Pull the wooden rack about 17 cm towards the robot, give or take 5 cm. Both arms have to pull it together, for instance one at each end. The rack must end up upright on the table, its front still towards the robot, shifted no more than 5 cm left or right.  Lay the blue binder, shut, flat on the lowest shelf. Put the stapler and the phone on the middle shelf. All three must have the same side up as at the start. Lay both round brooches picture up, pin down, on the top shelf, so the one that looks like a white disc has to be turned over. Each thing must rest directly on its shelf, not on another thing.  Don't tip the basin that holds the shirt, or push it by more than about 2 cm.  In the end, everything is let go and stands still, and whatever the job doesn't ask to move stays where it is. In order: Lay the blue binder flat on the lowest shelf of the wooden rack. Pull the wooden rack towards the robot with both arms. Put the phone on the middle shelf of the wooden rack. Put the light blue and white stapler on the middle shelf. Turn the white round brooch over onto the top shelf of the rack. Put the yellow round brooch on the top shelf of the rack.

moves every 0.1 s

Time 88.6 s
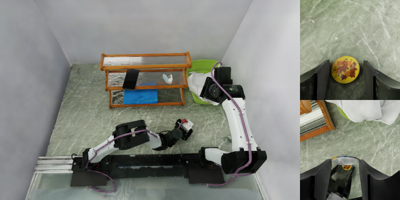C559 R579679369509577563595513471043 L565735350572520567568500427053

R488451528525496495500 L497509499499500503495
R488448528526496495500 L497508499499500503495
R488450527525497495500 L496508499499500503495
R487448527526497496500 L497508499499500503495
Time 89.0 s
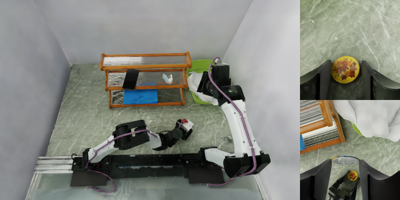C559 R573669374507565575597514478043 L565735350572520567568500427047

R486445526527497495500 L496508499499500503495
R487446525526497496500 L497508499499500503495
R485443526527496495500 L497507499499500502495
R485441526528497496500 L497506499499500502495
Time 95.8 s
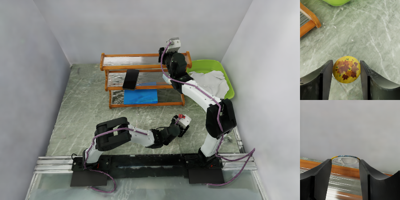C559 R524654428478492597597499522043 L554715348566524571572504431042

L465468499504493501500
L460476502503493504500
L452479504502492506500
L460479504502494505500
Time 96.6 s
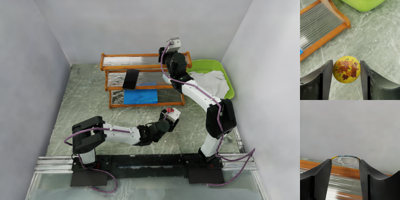C559 R524654428478491597597499522043 L535701352558523578579508439043

L460482515500494505500
L461483516500494505500
L456484519499494506500
L463488515499496505500
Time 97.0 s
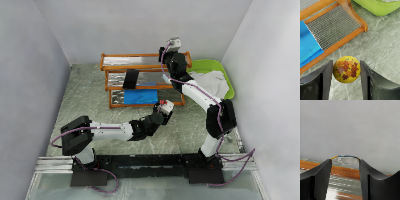C559 R524653428478491597597499522043 L526694358551524583583509446043

L464487514498497504500
L466489513498498505500
L463487517497498505500
L469488513498499503500
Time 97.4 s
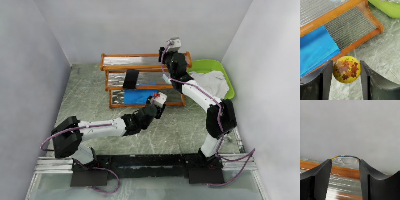C559 R524653428478491597597499522043 L516690365546526585586510450043

L470484514498499502500
L472479513498499501500
L469475516498499500500
L476474513
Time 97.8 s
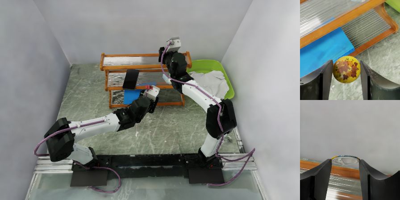C559 R524653428478491597597499522043 L507686371541530586588510454043

L475470513500499498500
L475471512500500498500
L471469515500500498500
L475472512
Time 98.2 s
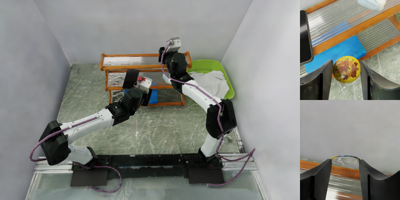C559 R524653428478491597597499522043 L498680377538530587590508458043

R501504499 L474470511501500498500
R501507497 L475470509501500498500
R501509495 L472467511501500497500
R501506495 L475471508
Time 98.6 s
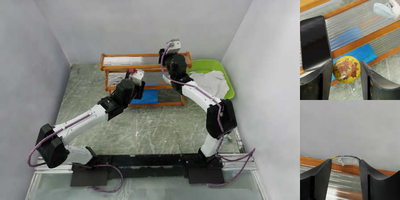C559 R525656427478493597597499522043 L490674383535530589592506462043

R502503495 L474469507502500497500
R502502494 L474469505502500497500
R502503493 L470465508502500497500
R502503495 L475469506502500497500
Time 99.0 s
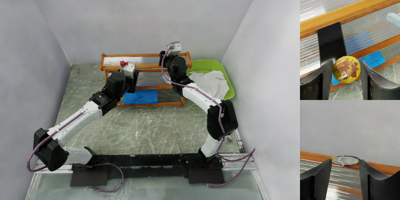C559 R526658426478492597597499522043 L481667387532529590594503466043

R501503496 L474468504503500497500
R500503495 L475469502503501498500
R501505494 L470466503503501498500
R500503495 L474469502504500498500
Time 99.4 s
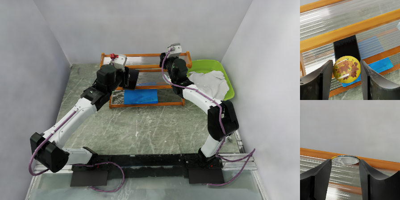C559 R526659424478492597597499522043 L471660391529528592595502470043

R500503495 L478470509504500498500
R499506496499500500500 L483474515504501498500
R499507496 L485476520504502498500
R499510495497500499500 L493487531503501499500
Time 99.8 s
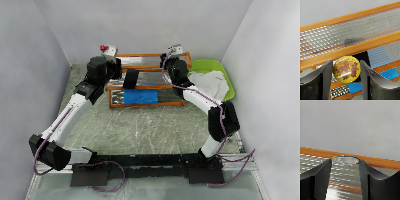C559 R527659423478491597598499522043 L464653397526524594596500473043

R498511495496500499500 L507499535501503500500
R498513495496500499500 L515502535502504500500
R498513496493500498500 L518501536503504500500
R497514496491500497500 L515495534505503499500
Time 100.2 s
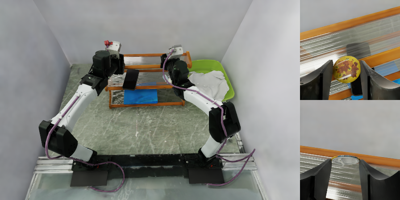C559 R527659423478491597598499522043 L466659408526529592596500473043

R497514496489500497500 L513488533507503498500
R496513497490500497500 L510485524507503498500
R496513498487500497500 L508491516507503498500
R495513497485499496500 L506495510506502499500
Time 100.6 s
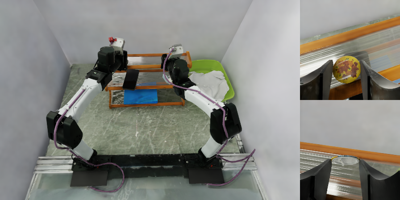C559 R528660422479497598598499521043 L470660415527528592596499472043

R495513497484499496500 L504497509506502499500
R496514496484499496500 L504502508505502499500
R496514496487499497500 L503505506504502500500
R496514496488499497500 L502508504502502500500
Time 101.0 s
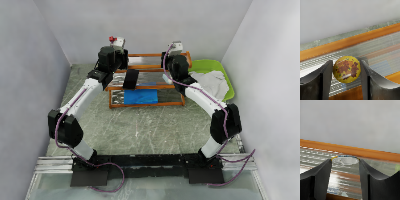C559 R528660422479506598598499521043 L470659417528524593596499472043

R496515496488499497500 L502511503
R496515496487499497500 L502512502
R496515496487499497500 L502514502
R496516496488499497500 L502514502
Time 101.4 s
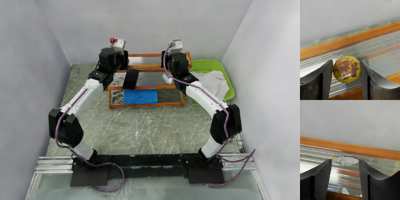C559 R528660421479512597598499521043 L470662417528524593596499472043

R496516497490499497500 L501510502
R496515498492499498500 L501507501
R496515498492499498500 L501506500
R496515498493499498500 L501506500
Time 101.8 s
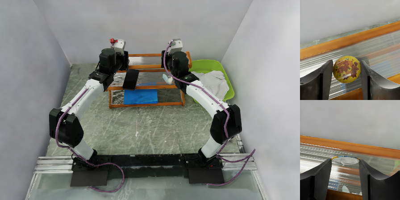C559 R528660421479515597598499521043 L471662418528524593596499472043

R496515499493499498500 L501506500
R496515499495499498500 L501506500
R496515500495499498500 L501506500
R496514500496499498500 L500506499
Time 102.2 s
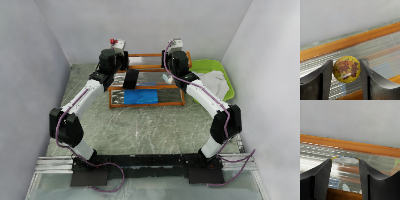C559 R528660420479516596598500521043 L471662418529522593596500471043

R496514500496499498500 L500506498
R497514501497499498500 L500506498
R497513501497500498500 L500506497
R497513500497500498500 L500506497
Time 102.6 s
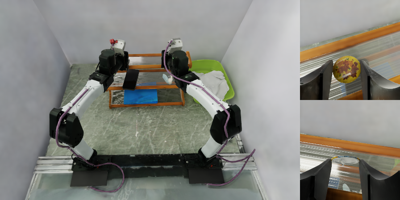C559 R528660420479517596598500521043 L471662419529521593595500470043

R497513500497500498500 L500506498
R499512500497499498500 L500506497
R499512500497499499500 L500505498
R500512500497499499500 L500505498
R500511500497499499500 L499505498
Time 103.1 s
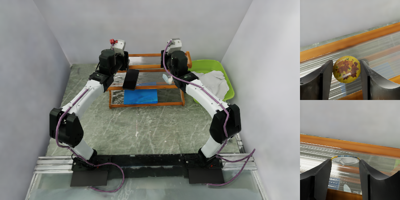C559 R527661421480517596598500521043 L471662419529521593595500470043

R500511499497499499500 L499505498
R500510499497499499500 L499505498
R500509499 L499505498
R500507499 L500505498
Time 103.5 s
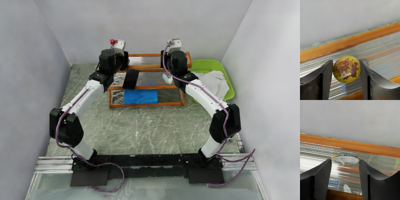C559 R527661421479517596598500521043 L471662419529521593595500470043

R500506499 L500505498
R500506499 L500505498
R500505499 L499505499
R501503499 L499505499
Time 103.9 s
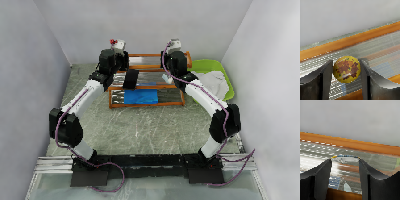C559 R527662420478518596598500522043 L471662418529521593595500470043

R501502499 L499505499
R502500500 L500504499
R502499500500501499495 L500504500
R502499500500501499495 L500504500
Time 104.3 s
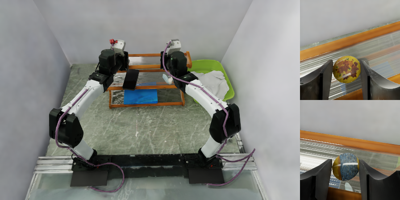C559 R526663420478519596597500522041 L471662418529521593595500470043

R502499500501501499495 L500503500
R502499500501501499509 L500503500
R502499500 L500503500
R502499500 L500502500
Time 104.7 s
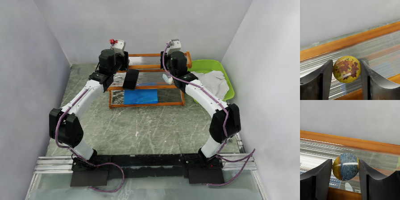C559 R526663420478519596597500522041 L471662418529521593595500470043

R502500500 L500502500
R502499500 L500502500
R503499500 L500503500
R502500500 L500502500
R503499500 L500502500
R503500500 L500502500
R502499500500501499521 L500502500500500500520
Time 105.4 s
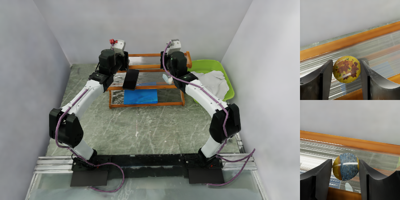C559 R526663420478518596597501523043 L471662418529521593595500470044

R503499500500501499521 L500502500500500500520
R503499500500501499516 L499502501500500500515
R504499501 L499502502
R504499501 L499502502
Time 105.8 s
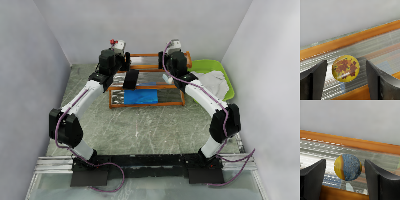C559 R526663420477518596597501523061 L471662418530521593595500469061

R504499501 L499502502
R504500501 L499502502
R503500500 L499502501
R503500500 L499502501
R503500500 L499502501
R503499500 L499502501
R503489499 L499492500
R503478499 L499482499
R505469490 L496474488
R506460483 L494466477
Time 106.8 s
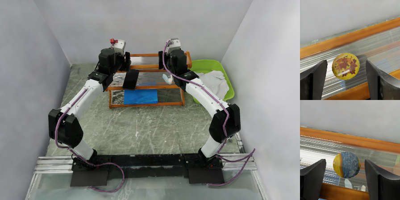C559 R527663419478524595597499523061 L471662416530525592595500469061

R507459470504501501500 L492466465
R509455458506501503500 L489462456504499499500
R509454449508500504500 L489463451506500499500
R506457458509499505500 L494466463507500499500
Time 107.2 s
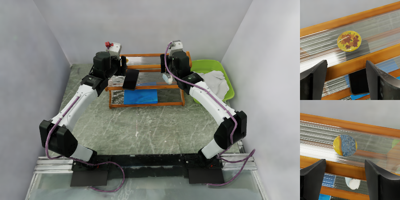C559 R530661408480530593597496522061 L466661404528531591596500471061

R505458460510499506500 L496463466509501498500
R504454466512500507500 L497460469510501497500
R505446467515501510500 L496459468511500496500
R504431470519501513500 L497450472514500495500
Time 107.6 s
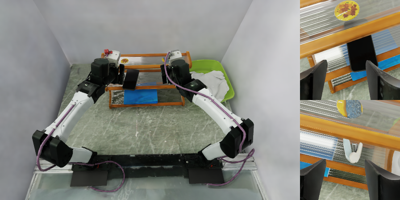C559 R532668396481541589596491525061 L464665394527540588595502470061

R503424482522502515500 L500441484518500493500
R501428493522502516500 L502440494519500492500
R499435498521502515500 L503443499519500492500
R498439495520501515500 L503445496519500492500
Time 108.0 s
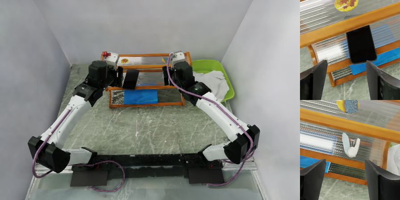C559 R533665392482539590597490524061 L463664390526540588595502470061

R498437491520501515500 L503443493519500492500
R498432489521501516500 L503439491520500491500
R499429490522501517500 L503437492520500491500
R499430492521501517500 L502439494520500491500
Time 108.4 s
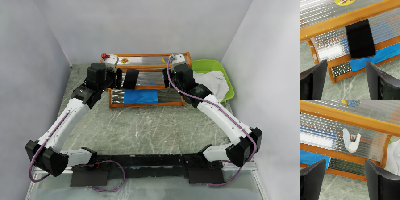C559 R534664388482539590596489525061 L462663386526540588595503470061

R499434493520501517500 L502442495519500491500
R498435493520501517500 L503443495519500491500
R498436493520501517500 L503443495519500491500
R497436496520501517500 L504443497519500491500
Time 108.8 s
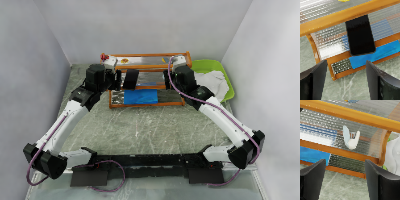C559 R534663386482539590596488525061 L461663384526540588595503470061

R497436499520502517500 L504443500519500491500
R497437502520502518500 L505444502519500491500
R496437502520502518500 L505444503519500491500
R496436503520501518500 L505443504520500491500
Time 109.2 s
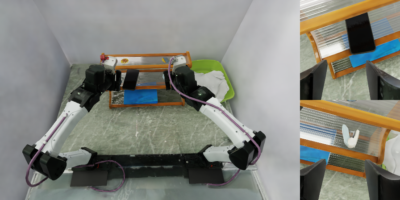C559 R535663385482539590596488524061 L461663383526541588595503470061

R495437503520501518500 L505443504520500490500
R495438503520501518500 L505444505519500491500
R494444505519501516500 L505449506518500491500
R493453508516500513500 L505458508515500493500
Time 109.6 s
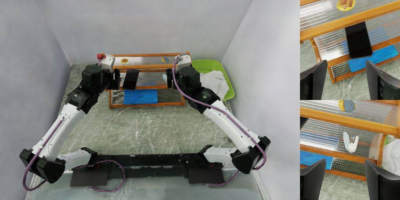C559 R535655383480531593597493523061 L461656382528532591596502470061

R492465510513500510500 L505469509512500495500
R492474510510500507500 L503479507508500496500
R493481509507500506500 L503487506505500498500
R495487507505500504500 L502493504503500499500
